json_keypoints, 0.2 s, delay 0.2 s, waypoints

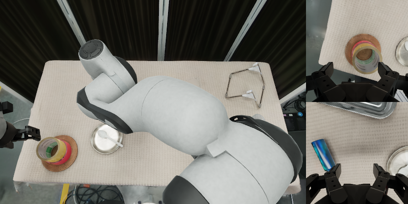R 532 172 124, 6 -3 -100, -100 4 -6, 64. L 300 449 196, 0 0 -100, 35 -94 0, 85. Camera 191 -6 873, 39 3 -92, 6 -100 0
{"right": {"points": [524.6, 175.5, 243.7, 573.8, 170.7, 126.6, 490.3, 174.1, 121.4]}, "left": {"points": [299.7, 449.0, 315.8, 318.1, 399.8, 195.9, 281.6, 497.9, 195.7]}}

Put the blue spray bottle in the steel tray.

{"right": {"points": [600.0, 164.2, 239.1, 650.5, 172.2, 122.0, 564.4, 157.0, 116.6]}, "left": {"points": [300.0, 448.4, 315.7, 318.0, 399.9, 195.5, 281.6, 497.9, 196.0]}}
